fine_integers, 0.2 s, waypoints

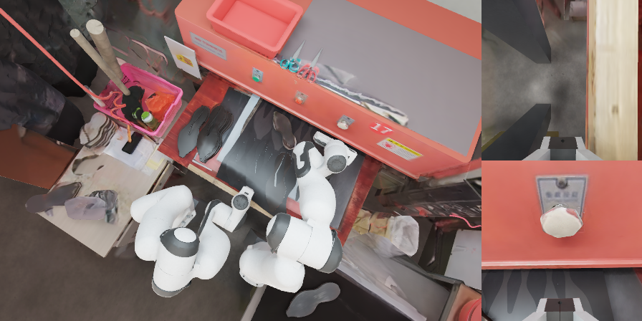R 646 -269 466, 64 0 -77, -1 -100 -1, 0. L 172 -23 224, 0 1 -100, 100 0 0, 0. Camera 125 -51 1540, 20 11 -97, 50 -87 0
64638,-26938,46617,-29486,230,-10631,23,17236,-2272,22416,-22242,-22153,-77,0

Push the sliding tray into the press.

64814,-27184,46825,-29530,60,-10726,200,17136,-2171,22563,-22205,-22270,-43,0
